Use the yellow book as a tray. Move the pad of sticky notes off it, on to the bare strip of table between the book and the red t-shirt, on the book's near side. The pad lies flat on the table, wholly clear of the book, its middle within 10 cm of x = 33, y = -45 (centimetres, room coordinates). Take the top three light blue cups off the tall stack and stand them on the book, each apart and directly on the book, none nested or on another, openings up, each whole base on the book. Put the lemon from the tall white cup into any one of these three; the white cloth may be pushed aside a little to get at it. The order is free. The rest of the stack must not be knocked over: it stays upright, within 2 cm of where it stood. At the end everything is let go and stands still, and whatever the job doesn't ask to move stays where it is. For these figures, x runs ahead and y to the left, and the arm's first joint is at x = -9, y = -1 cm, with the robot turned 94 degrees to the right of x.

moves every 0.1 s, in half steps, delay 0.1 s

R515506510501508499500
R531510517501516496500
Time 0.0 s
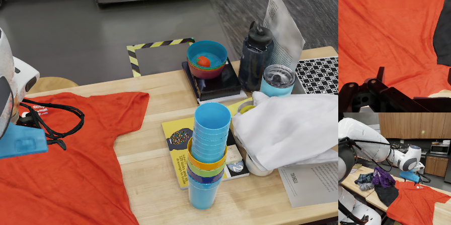C550 R415676375480597514405484472087e431577252

R555518533504530493500
R574526545504538490500
R569524542503534489500
R572526545504536487500
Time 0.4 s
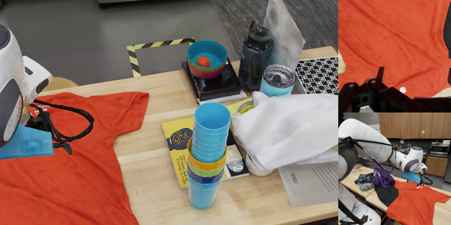C550 R422678378484597518402486484087e430576254

R576526549504540487500
R566520548504536487500
R571520550504538487500
R576520555504540487500
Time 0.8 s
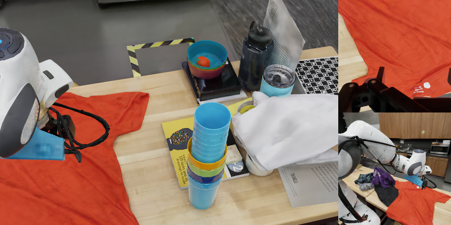C550 R432682383492597522400491501087e429576259

R566518550504536487500
R571522553504538487500
R574524556504540487500
R566520550503536489500
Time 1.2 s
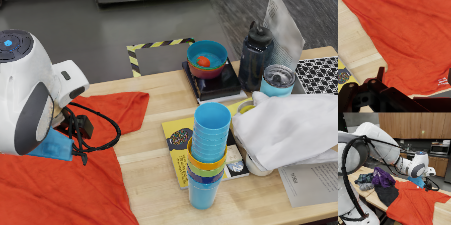C550 R443686390502597525402496522087e427576267

R570522555503538489500
R576522558504540487500
R566520553504536487500
R571522556504538487500
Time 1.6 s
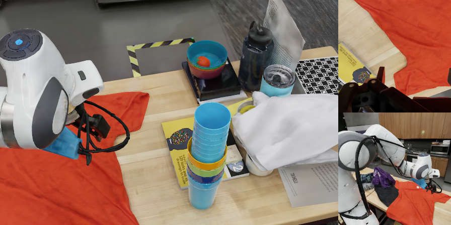C550 R453689396511596525408501539087e427577275

R574524559506540489500
R566520553504536490500
R571524556506538489500
R578524558506540489500
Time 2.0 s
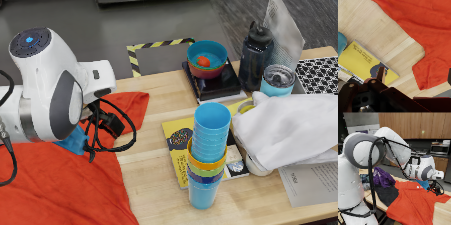C550 R462692401520595524417504555087e427579283

R571522553506534489500
R577524556506536489500
R583526559506540486500
R574522553506536489500
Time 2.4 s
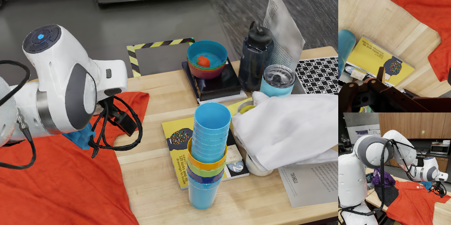C550 R471695406527594522427505568087e428582291

R578524555504538487500
R581524558504540487500
R571520550503536486500
R576524549503538486500
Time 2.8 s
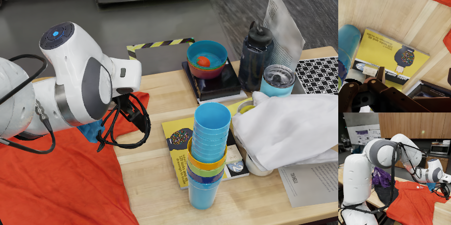C550 R483699414536591519443506582087e429587301

R579528549502542484500
R569522542502536487500
R576526543500538486500
R580530542502542484500
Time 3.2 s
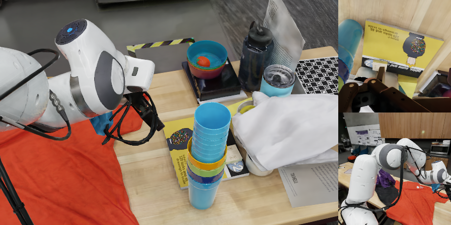C550 R491703418542590514456506590087e429592310

R569526536502536487500
R572532536502538487500
R576538535502542487500
R565532529503538489500
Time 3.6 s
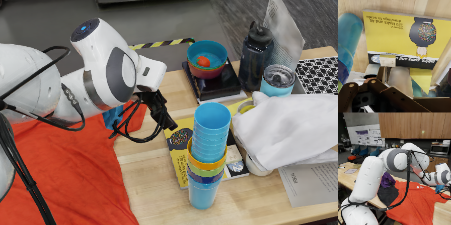C550 R502708422549587506476506597087e429601319

R569538531503540489500
R575542528504542487500
R563536525503536489500
R569542522503538489500
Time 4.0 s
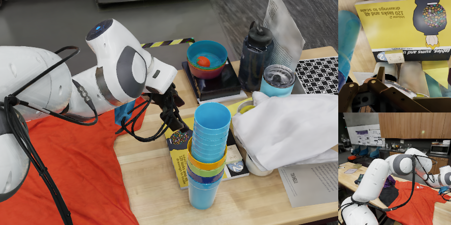C550 R512713424554584499494505600087e430610327

R572546519503540489500
R565542518502536490500
R561542516503534492500
R554538515503530492500
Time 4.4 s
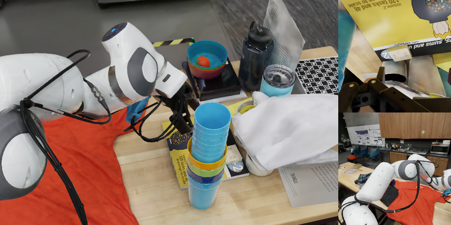C550 R520718425557582491510504599087e432619332

R546534513503528492500
R539528512503524494500
R532522510503520494500
R523516509501514496500
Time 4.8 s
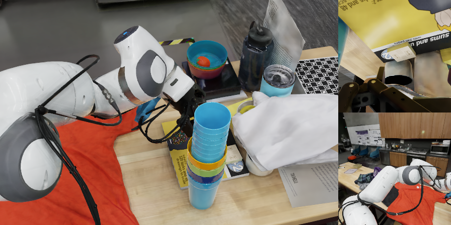C550 R526723425558580485522502598087e435628336

R520512506500514497500
R517512506501514499500
R518512504501514499500
R520514503501512499500
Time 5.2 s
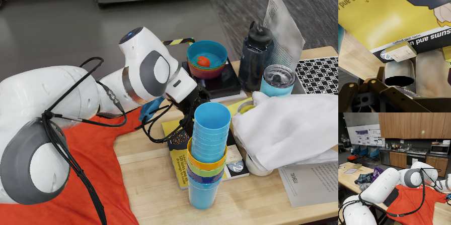C550 R528725426558579483527501596087e437633337

R518514502500512497500
R514512503501510499500
R508508503501508499500
R504506504
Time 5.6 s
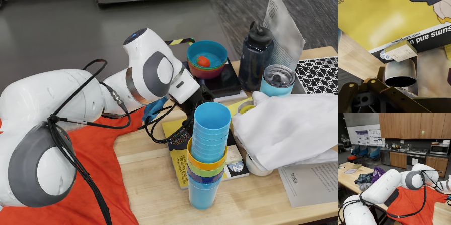C550 R531726426559579481530500595087e438636338

hold
hold
hold
hold
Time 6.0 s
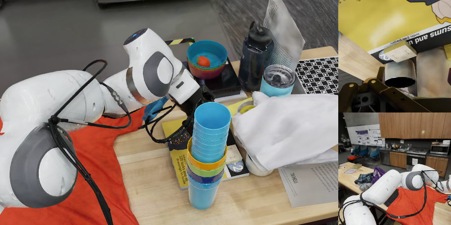C550 R531727426559579481531500595087e439637338

hold
hold
hold
hold
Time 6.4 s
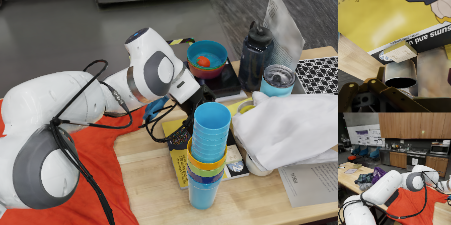C550 R531727426558579480533500595087e439639338

hold
hold
hold
R506508489500500500488
R513518482499502499488
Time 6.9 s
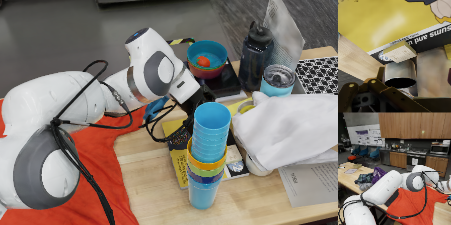C550 R531727426558579480533500595084e440639338

R526538466499504499491
R534552458499506499500
R530548465
R530546474
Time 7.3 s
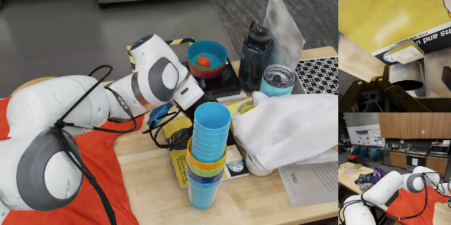C550 R535731422558578477536501593075e441641338

R527540485
R524536488
R518528493
R516524496
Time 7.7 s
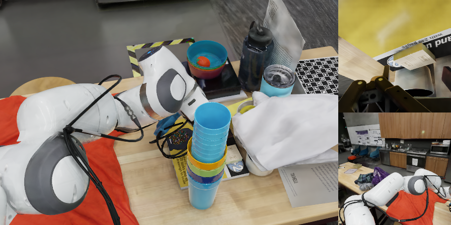C550 R539738418558578476537502593075e443644338

R513520499
R513520502
R511516503
R513516504
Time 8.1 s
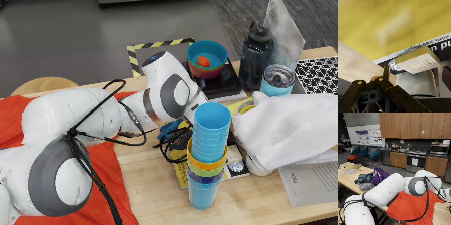C550 R541740417558578475537502593075e444645338

R514516506
R515518504
R514516506
R510512507
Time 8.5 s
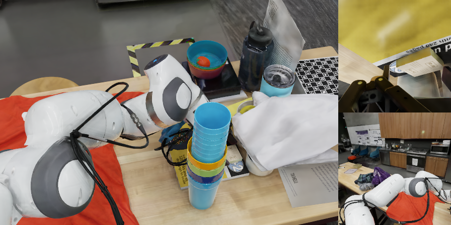C550 R542742416558578475537502593075e444646338

R507508510
R506508509
R506508509
R504506507
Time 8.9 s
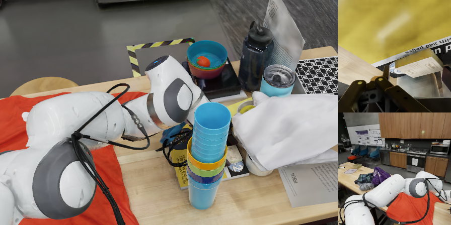C550 R542742416558578476537501593075e445647338

R504504507
R503502503
hold
hold
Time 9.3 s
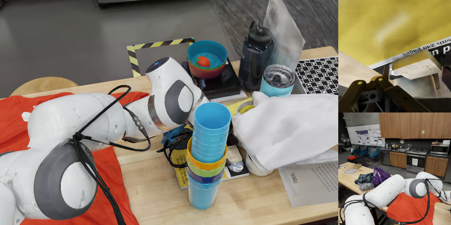C550 R543743417558578478536500593075e445647338

hold
hold
R499500499499500499460
R499498499499500499460
